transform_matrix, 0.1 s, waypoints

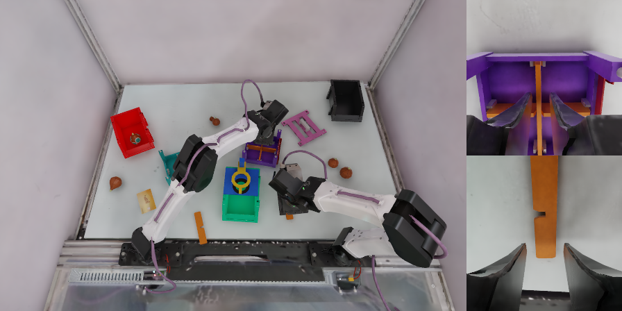R 152 -152 34, 37 3 -93, 10 -99 1, 39. L 423 -74 41, 53 -11 -84, -19 -98 1, 18. Camera -174 13 968, 50 3 -87, 1 -100 -3
right matrix: 0.925 0.101 0.366 0.152 0.098 -0.995 0.027 -0.152 0.367 0.011 -0.930 0.034; gripper: 0.039
left matrix: 0.828 -0.193 0.526 0.423 -0.159 -0.981 -0.111 -0.074 0.537 0.009 -0.843 0.041; gripper: 0.018

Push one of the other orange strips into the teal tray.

right matrix: 0.926 0.096 0.365 0.152 0.089 -0.995 0.036 -0.152 0.367 -0.001 -0.930 0.022; gripper: 0.040
left matrix: 0.837 -0.188 0.514 0.421 -0.160 -0.982 -0.099 -0.070 0.524 0.001 -0.852 0.065
